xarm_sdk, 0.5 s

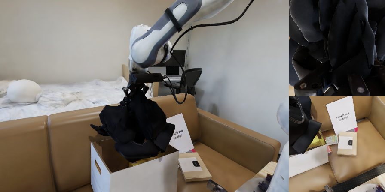R 574 142 520, 20 -2 -98, 5 100 -1, 22. Camera -10 466 747, 81 -53 -27, -54 -84 3
arm.set_servo_cartesian([574.0, 141.5, 520.0, -179.2, 11.8, 177.4])
arm.set_gripper_position(209)

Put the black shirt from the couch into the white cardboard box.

arm.set_servo_cartesian([555.7, 147.5, 450.2, -180.1, 13.3, 177.2])
arm.set_gripper_position(4)
